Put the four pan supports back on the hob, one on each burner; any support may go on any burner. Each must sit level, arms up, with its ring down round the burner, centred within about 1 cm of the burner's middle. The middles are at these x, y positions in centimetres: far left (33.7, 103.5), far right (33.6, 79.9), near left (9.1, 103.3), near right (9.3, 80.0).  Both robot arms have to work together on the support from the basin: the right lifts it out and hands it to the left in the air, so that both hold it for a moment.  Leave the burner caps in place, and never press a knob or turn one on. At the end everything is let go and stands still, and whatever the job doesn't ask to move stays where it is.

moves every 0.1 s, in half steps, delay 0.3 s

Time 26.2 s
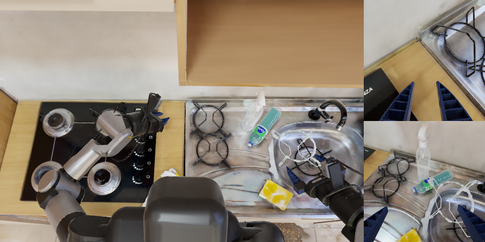C568 R595734312468557575592500539102e595699199 L486782372555571545575482437033e403735293

L573516477502514510500e540458548
L553518482503512512500e536460540
L539516489503510512500e533464533
L525512493504508509500e527470525
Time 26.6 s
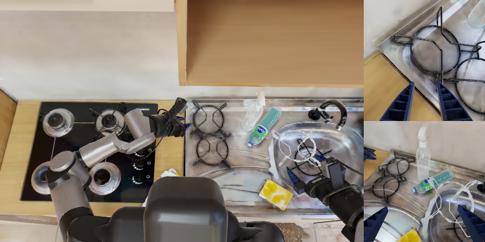C568 R595734312468557575592500539102e595699199 L505785366556574538568485429033e411727304

L516508497503504507500e519476518
L506506499e511486510
L504502500e506494504
hold
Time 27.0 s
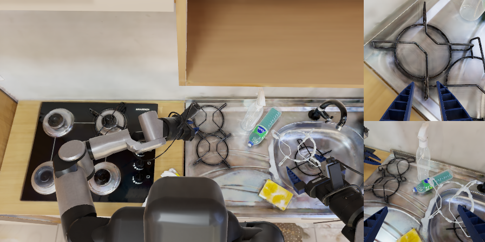C568 R595734312468557575592500539102e595699199 L511787364552577537566491425033e416721309

hold
hold
hold
L509506505498502501491
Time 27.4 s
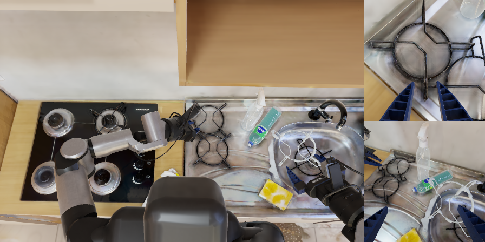C568 R595734312468557575592500539102e595699199 L511788364552577537566491425033e418720310

L516516510497502503491
L518518511497500503494
L518520511
L518520511496502502500
L518520509
L512510508
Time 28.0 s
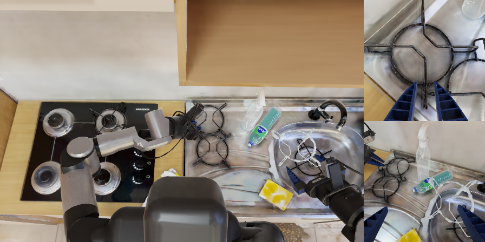C568 R595734312468557575592500539102e595699199 L514791367551578535565492425025e423721311

L508510503
L506508504
L504506500498500501475
L502502499498500501475
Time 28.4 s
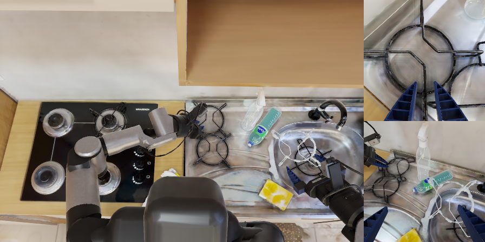C568 R595734312468557575592500539102e595699199 L517794369551579534565491424025e427722312

L500500500498500501487
hold
hold
hold
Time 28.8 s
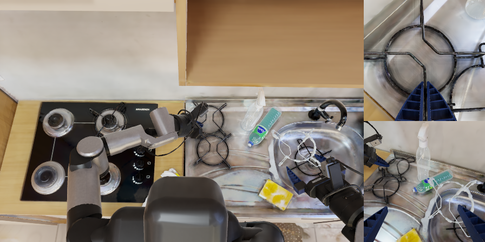C568 R595734312468557575592500539102e595699199 L517795369550580533565491424005e428722312

L497490499500496500496
L496478500500492500496
L495468503502490499496
L495464504502490499496
L495466503502490499496
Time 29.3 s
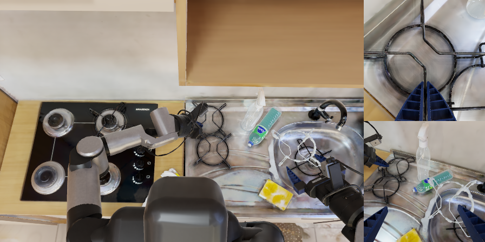C568 R595734312468557575592500539102e595699199 L517794368549580534567490427005e427721312

L495464504502490499496
L495466503502490499496
L497474503502494499496
L499488503
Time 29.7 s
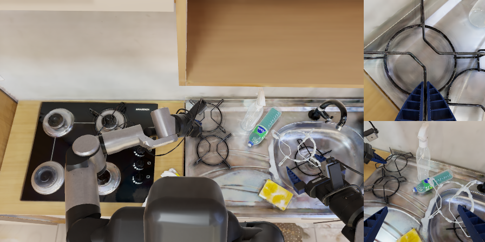C568 R595734312468557575592500539102e595699199 L515788368546580538573490432005e426719313

L500494504
L501496502
L501496502
L501496502
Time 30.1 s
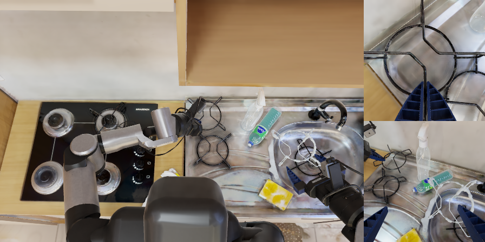C568 R595734312468557575592500539102e595699199 L515784369545580540575491434005e424718313

L501496502
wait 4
L497498497499498498496e495502498
L487494491495496494496e478512490
L469490481490492489496e458524480
L451484474486486484496e436532466
L432476472486484480496e418536452
L410466471488480479496e407536437
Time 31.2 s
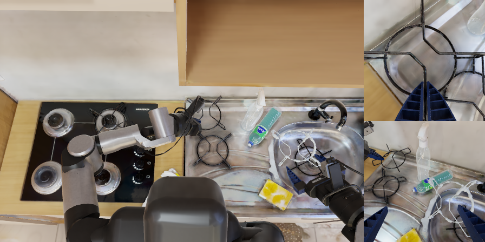C568 R595734312468557575592500539102e595699199 L512782367548579539576486437005e419720310

L389462470492478484496e400530423
L376456465497478488496e402522411
L368456458502480495496e404510403
L367458451505482502496e413496402
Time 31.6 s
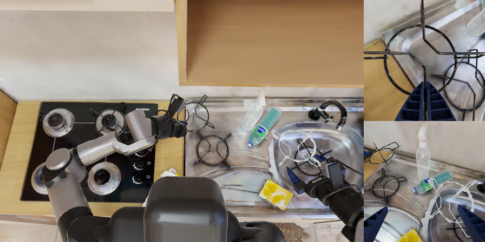C568 R595734312468557575592500539102e595699199 L495775362553575540581471448005e403725299

L376462443506486508496e423482406
L393468440507490515496e435474413
L411474440506494517496e450468426
L431480446505496515496e461468439
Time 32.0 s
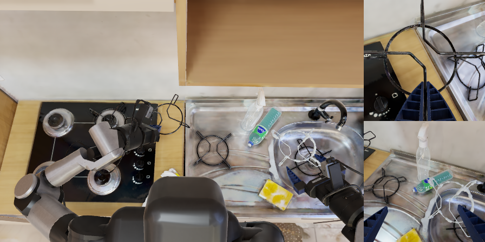C568 R595734312468557575592500539102e595699199 L469765352547573549586473458005e386725281

L451486456504498514496e473474455
L473494471502500510496e486484474
L490500487e495494489
L497504497
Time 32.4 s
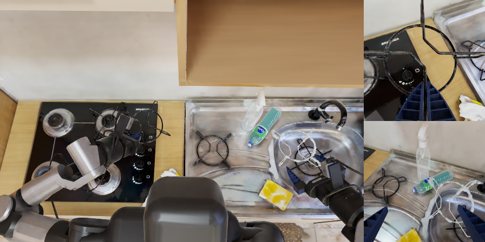C568 R595734312468557575592500539102e595699199 L455760342537575554590485459005e377720269

L497504499
L497504499
L497504499
hold
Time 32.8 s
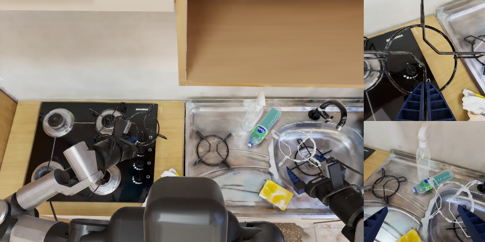C568 R595734312468557575592500539102e595699199 L453760341536576554590486459005e376719267

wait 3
L498500501499500498496e501504497
L492500506500496496496e503516488
L484500512499490489496e508534474
L465504519500486487496e513550457
L440512519500478485496e519560436
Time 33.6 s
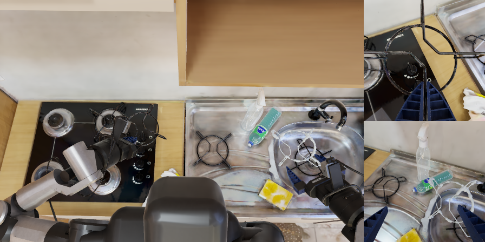C568 R595734312468557575592500539102e595699199 L453760341537575554590485460005e376721264

L410520515498470486496e524562418
L376532504498464486496e532560402
L346544486495456489496e541552384
L317558457492450493496e548540376
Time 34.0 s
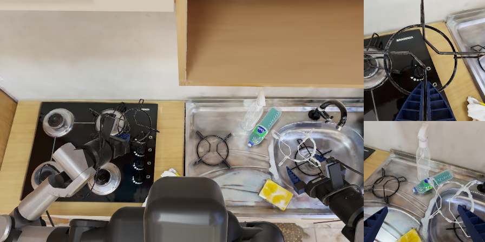C568 R595734312468557575592500539102e595699199 L441762345535572560593477472005e380731253

L302562424491448500496e556524373
L295564390486446504496e561510375
L306558363484448508496e563496385
L329546350485452509496e561488399
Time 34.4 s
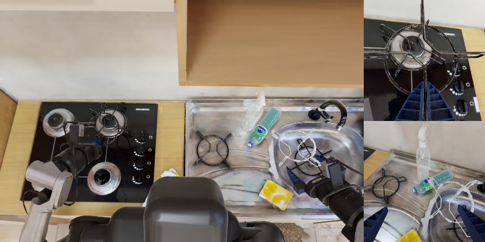C568 R595734312468557575592500539102e595699199 L406772338518572567596473504005e389739231

L362532355485460509496e554482418
L400520379488470508496e541482441
L441510424491484504496e526488466
L479504468496494502496e509496487
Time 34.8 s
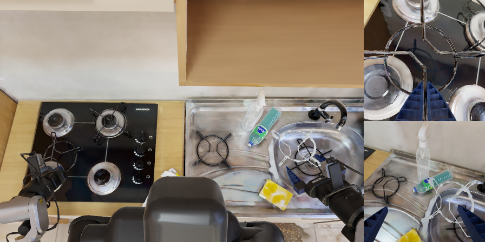C568 R595734312468557575592500539102e595699199 L371781310491580560591481538005e400739211

L497498495
hold
hold
hold
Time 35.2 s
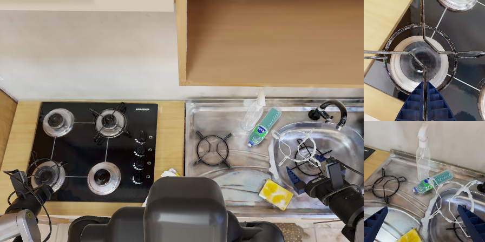C568 R595734312468557575592500539102e595699199 L364782301485581556588485545005e404737205

L501512497
L501524497
L500532496
L501530497
L502530499503500501496e513502494
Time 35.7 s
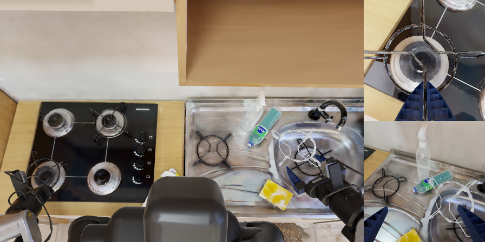C568 R595734312468557575592500539102e595699199 L364785300485581556588485545005e405737205

L503518501e508500494
L503514497
L501510497
L502510499
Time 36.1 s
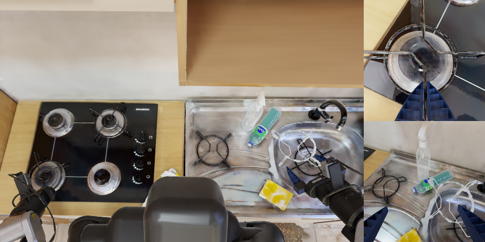C568 R595734312468557575592500539102e595699199 L364790300485581557588485545005e407738205

L500506500
L501504502500500500530
L501502502500500500530
L503502501499500498522
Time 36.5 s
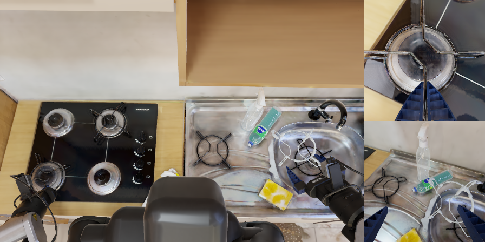C568 R595734312468557575592500539102e595699199 L364791300485581557588485545005e408739204

L503500501499500498505
hold
hold
hold
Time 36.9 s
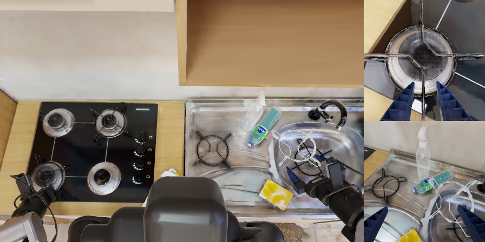C568 R595734312468557575592500539102e595699199 L364791300484581557588485545033e408739204

L502488499500496500500
L502476499503492501500
L500470500502490504500
L500472496501490502500
L502470499501492502500
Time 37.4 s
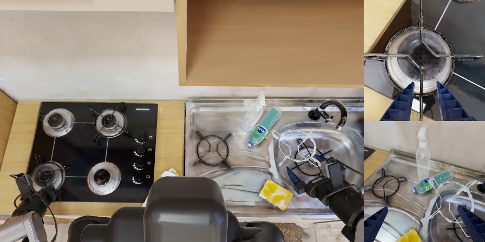C568 R595734312468557575592500539102e595699199 L364789300483580557587485547033e408739204

L501478497501492502500
L501478497501492502500
L501474497501490502500e490482489
L499470498501490502500e486476489
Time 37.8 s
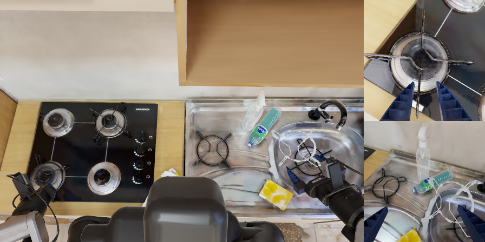C568 R595734312468557575592500539102e595699199 L365783300479580556584485553033e408738204

L503472497499492503500
L501472497500492504500
L500478500502494504500
L500488500e490480492
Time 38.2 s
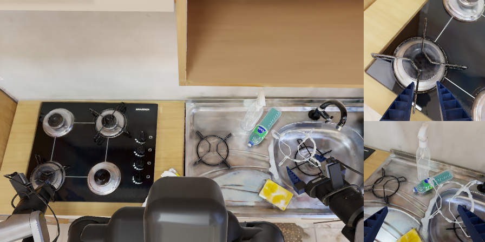C568 R595734312468557575592500539102e595699199 L365778300474579555580485559033e407736203

L499496498e490480492
L500502496
hold
hold
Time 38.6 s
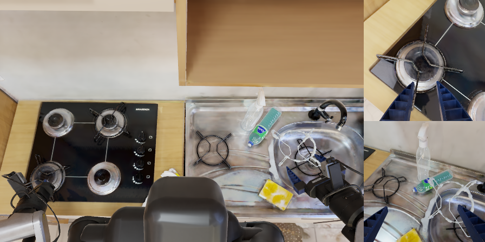C568 R595734312468557575592500539102e595699199 L365775300472578555578486561033e406735202

hold
L510504508499504498500e495502504
L538512535501512493500e487512519
L581518570505524487500e478524539
L622522598505536482500e471534557
L657520610507546481500e465538576
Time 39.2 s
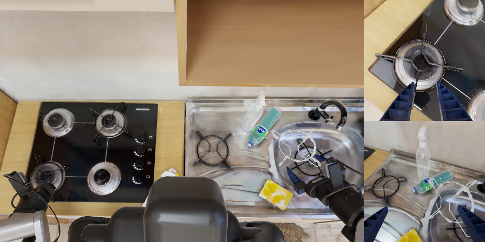C568 R595734312468557575592500539102e595699199 L368776302475579556580484558033e404735204

L684510611507554481500e462538590
L704502597504562485500e462534604
L710494577504566489500e464528613
L702492550502566495500e470518615
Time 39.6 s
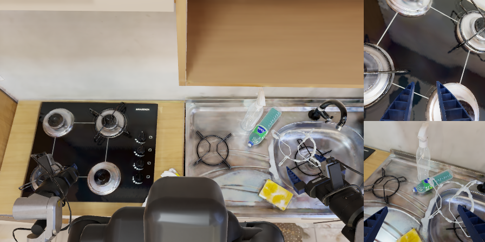C568 R595734312468557575592500539102e595699199 L398780323504578562591471531033e398741218

L685492524500564500500e473508614
L662494502500562504500e478498609
L633498487500556509500e482490599
L601502480500548513500e487484586
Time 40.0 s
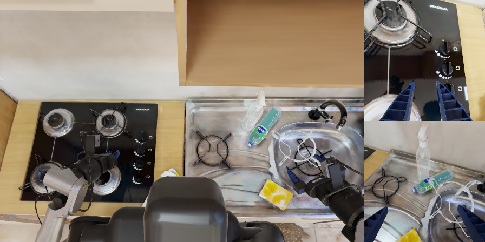C568 R595734312468557575592500539102e595699199 L439779334535577554593467487033e392745239

L573506477500538513500e491482570
L548506480501528511500e492484550
L525504488499516507500e496490529
L507502497499506503500e500496513
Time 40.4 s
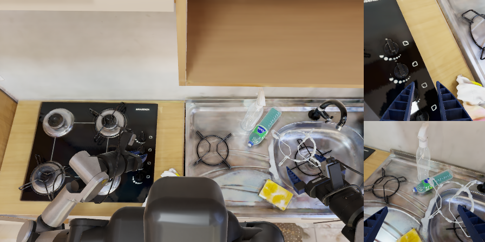C568 R595734312468557575592500539102e595699199 L461780330545580539586473456033e389743255

hold
hold
hold
hold
